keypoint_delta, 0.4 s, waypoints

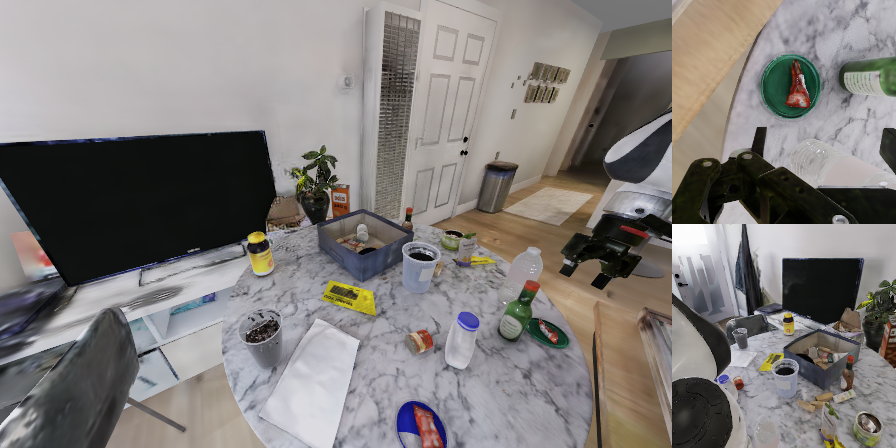R 589 376 406, -37 91 -17, -93 -36 13, 84. Camera 529, -1 45 89, 100 3 0

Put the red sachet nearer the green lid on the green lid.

R501499500509500492500501496
